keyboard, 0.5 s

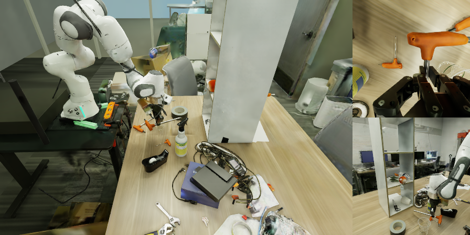R -115 750 955, -1 100 0, -47 -1 88, 11. Camera 872, 0 59 80, 100 0 0

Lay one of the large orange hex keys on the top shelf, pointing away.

> d14 r117 w24 k1 e2 j3 x11
